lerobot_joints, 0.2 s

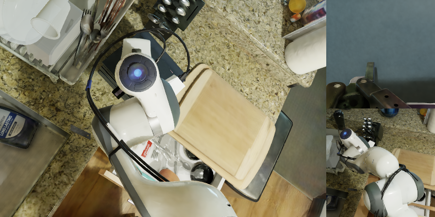R joints -23 20 31 -107 -34 134 -22, 680 19 171, 25 -23 -94, -69 63 -34, 75. Camera 425 240 1000, 19 -35 -92, 3 -93 36
{"j1.pos": -23.0, "j2.pos": 19.5, "j3.pos": 31.0, "j4.pos": -107.5, "j5.pos": -34.2, "j6.pos": 133.6, "j7.pos": -21.5, "grip.pos": 85}

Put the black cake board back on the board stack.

{"j1.pos": -23.0, "j2.pos": 19.5, "j3.pos": 31.0, "j4.pos": -107.5, "j5.pos": -34.2, "j6.pos": 133.6, "j7.pos": -21.5, "grip.pos": 39}
